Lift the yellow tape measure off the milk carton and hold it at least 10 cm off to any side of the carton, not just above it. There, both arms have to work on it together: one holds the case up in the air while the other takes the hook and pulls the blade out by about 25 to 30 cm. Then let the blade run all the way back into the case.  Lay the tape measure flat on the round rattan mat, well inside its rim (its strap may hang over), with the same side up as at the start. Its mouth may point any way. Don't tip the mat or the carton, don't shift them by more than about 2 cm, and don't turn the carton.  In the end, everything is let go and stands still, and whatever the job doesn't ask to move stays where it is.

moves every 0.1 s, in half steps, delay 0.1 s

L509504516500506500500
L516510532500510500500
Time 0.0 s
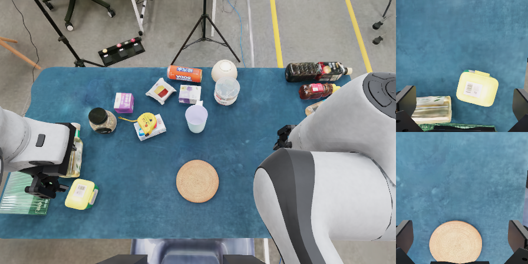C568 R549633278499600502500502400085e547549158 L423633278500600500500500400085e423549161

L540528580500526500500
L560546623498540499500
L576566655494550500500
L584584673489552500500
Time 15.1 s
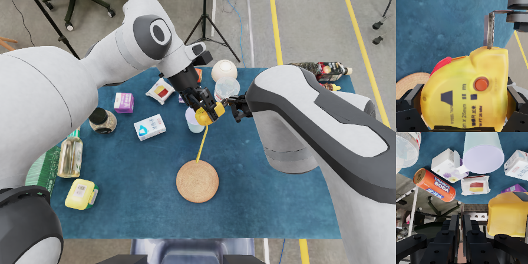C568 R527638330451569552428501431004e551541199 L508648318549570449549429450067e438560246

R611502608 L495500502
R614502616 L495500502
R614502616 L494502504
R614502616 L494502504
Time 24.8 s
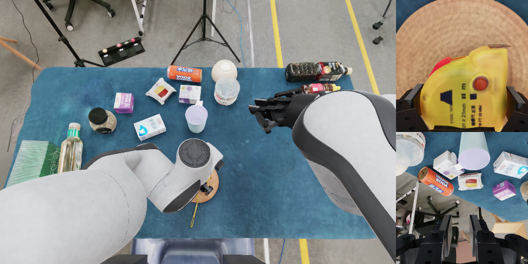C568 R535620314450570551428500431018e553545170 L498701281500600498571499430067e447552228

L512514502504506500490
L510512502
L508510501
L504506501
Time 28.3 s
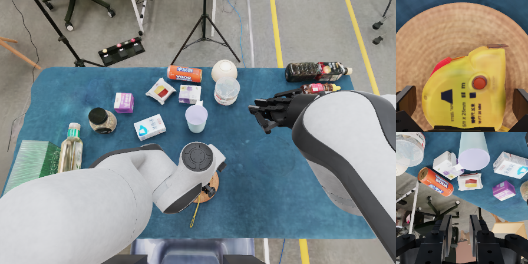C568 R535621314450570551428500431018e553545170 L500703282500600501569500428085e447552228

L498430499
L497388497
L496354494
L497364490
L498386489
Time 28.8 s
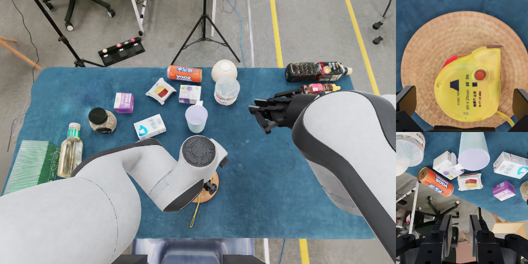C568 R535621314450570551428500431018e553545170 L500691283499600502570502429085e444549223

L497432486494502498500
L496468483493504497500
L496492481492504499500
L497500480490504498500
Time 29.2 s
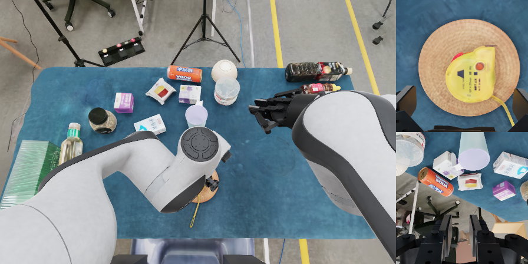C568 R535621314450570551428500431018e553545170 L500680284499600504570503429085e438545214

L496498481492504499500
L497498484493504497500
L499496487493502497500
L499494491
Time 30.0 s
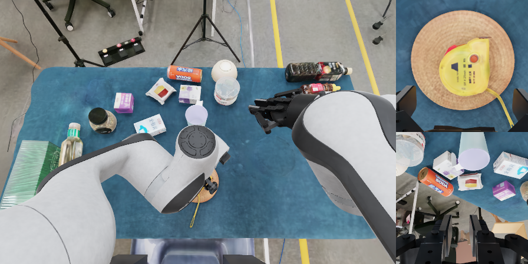C568 R535621314450570551428500431018e553545170 L500680282500600499570499428085e438545214

hold
hold
hold
hold
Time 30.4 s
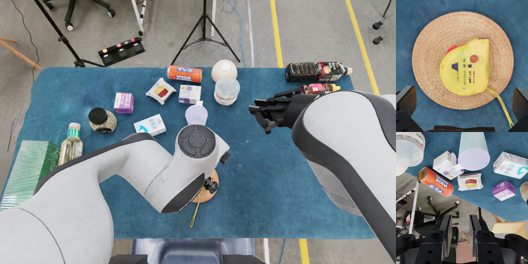C568 R535621314450570551428500431018e553545170 L500679282500600499570500428085e438544214

hold
hold
hold
hold
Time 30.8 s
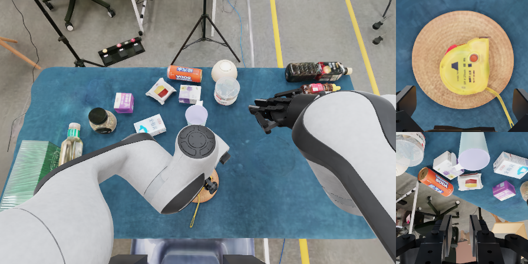C568 R535621314450570551428500431018e553545170 L499680282500600499570499428085e438544214

hold
hold
hold
hold
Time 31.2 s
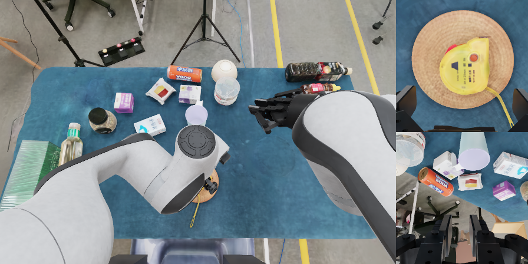C568 R535621314450570551428500431018e553545170 L499680282500600499570499428085e438544214

hold
hold
hold
hold
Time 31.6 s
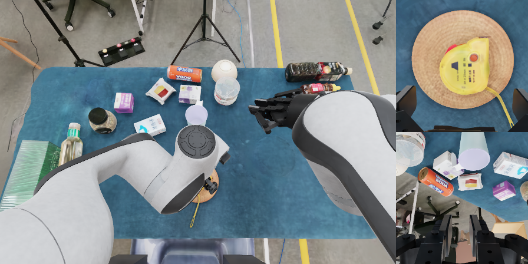C568 R535621314450570551428500431018e553545170 L499680282500600499570499428085e438544214

done
